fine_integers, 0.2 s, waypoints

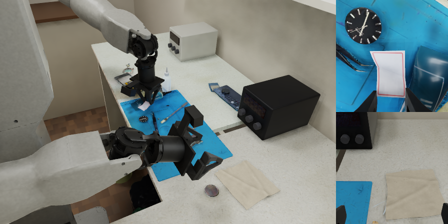R 439 -247 130, 92 0 -38, 0 -100 0, 89. L 423 119 40, 1 0 -100, -47 88 -1, 26. Camera 170 -606 583, 33 72 -61, 91 -41 0
43934,-24697,12967,-26129,24,-17436,8896,42282,11868,4022,-7597,30398,-75,2624

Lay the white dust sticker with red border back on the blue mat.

43917,-24492,13067,-26129,24,-17436,8896,42193,11706,3878,-7612,30395,-79,2084
